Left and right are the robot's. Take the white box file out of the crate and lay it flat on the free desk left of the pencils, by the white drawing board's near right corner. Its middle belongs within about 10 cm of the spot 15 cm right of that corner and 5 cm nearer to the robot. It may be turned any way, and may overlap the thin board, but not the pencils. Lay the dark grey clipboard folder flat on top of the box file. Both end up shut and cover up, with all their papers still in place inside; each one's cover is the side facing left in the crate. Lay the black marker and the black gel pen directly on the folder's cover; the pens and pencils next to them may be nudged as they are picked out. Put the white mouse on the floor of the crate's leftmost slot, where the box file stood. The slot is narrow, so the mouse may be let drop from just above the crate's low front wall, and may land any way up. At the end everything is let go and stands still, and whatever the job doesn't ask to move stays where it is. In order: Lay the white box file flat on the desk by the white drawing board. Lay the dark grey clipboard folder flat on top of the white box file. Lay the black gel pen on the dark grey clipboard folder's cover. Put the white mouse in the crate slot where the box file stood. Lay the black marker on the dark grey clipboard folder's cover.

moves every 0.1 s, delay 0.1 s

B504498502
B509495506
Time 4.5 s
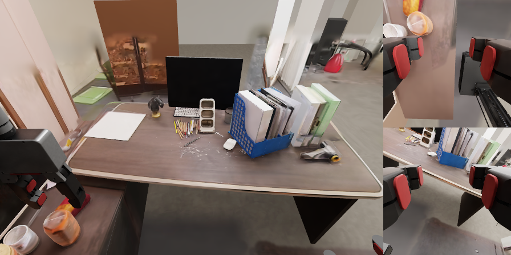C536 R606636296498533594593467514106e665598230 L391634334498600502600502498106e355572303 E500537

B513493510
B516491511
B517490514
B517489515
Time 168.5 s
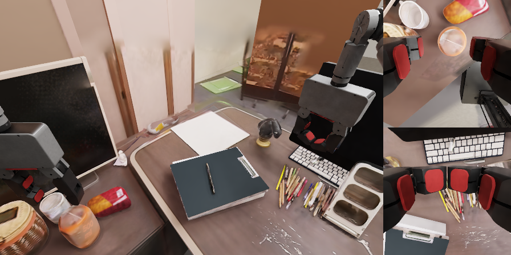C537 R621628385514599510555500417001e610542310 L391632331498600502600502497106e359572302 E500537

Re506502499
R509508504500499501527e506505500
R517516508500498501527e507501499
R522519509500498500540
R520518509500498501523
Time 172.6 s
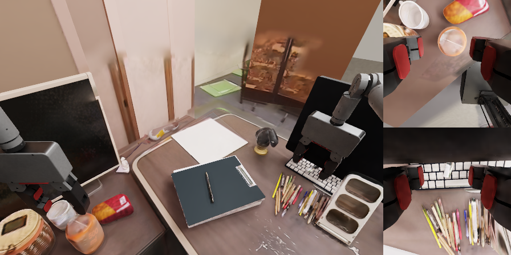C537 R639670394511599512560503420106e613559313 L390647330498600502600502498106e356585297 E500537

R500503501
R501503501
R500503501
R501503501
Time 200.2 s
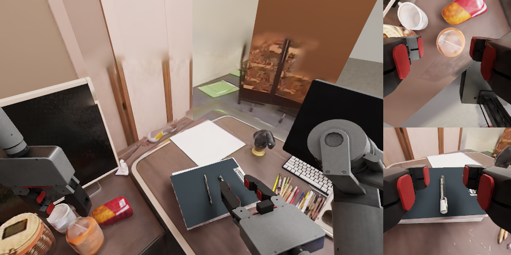C536 R536645360473534590596500529076e571567314 L387651337498600502600502499106e352587302 E500537

R505489501502500501508
R506490501502500501524 L500503500
R508490502503500501528 L500504500
R508488503503500501508 L500503500
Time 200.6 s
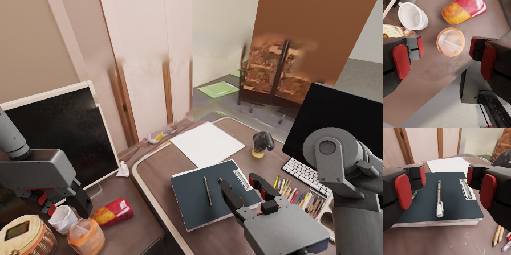C537 R542638355473531591596500529103e573564309 L389648332498600502600502499106e354583296 E500537

R508488502503500501500 L500503500
R509488502 L500502500
R508487502503500501500
R505492502
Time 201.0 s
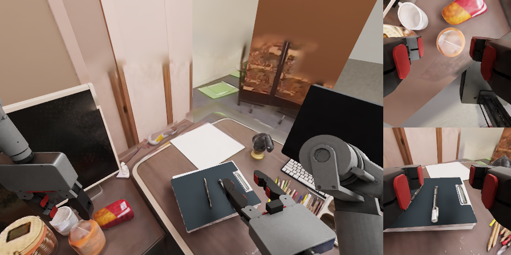C537 R545636356472527592596500529106e574567309 L389651332498600502600502499106e354585295 E500537

R501498500 L500503500
L499503500
hold
hold
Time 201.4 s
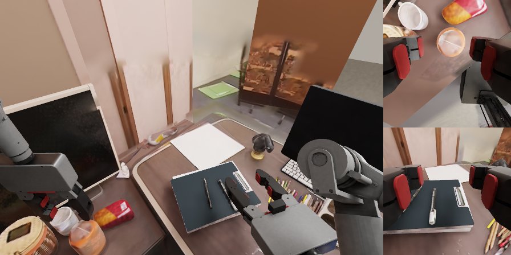C537 R548638358473525593596500528106e576571310 L391655335498600502600502498106e355588297 E500537

hold
hold
hold
hold
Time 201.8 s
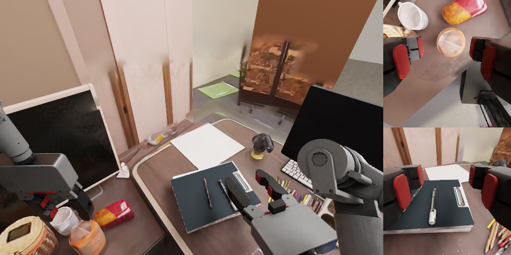C537 R548638358473525593596500528106e576571310 L391655335498600502600502498106e355588297 E500537

hold
hold
hold
hold
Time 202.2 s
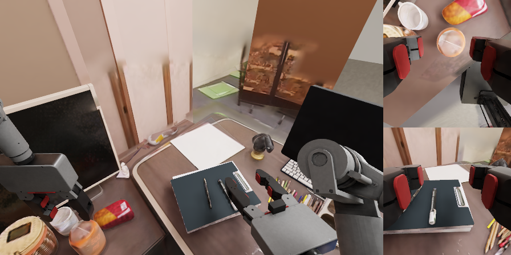C537 R548638358473525593596500528106e576571310 L391655335498600502600502498106e355588297 E500537

hold
hold
hold
hold
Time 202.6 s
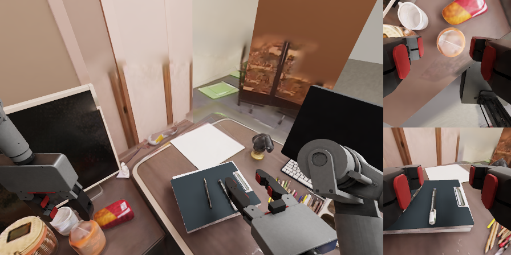C537 R548638358473525593596500528106e576571310 L391655335498600502600502498106e355588297 E500537

done
